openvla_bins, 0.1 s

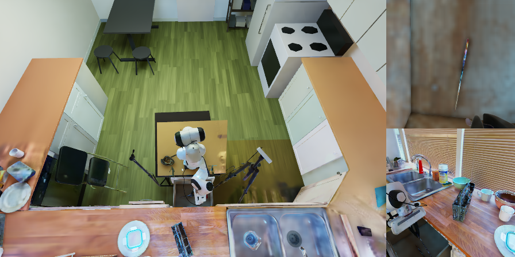R -13 596 1637, -43 46 78, 12 88 -46, 3. Camera 1701, 0 -48 -88

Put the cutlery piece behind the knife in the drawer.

131 131 134 129 128 128 0
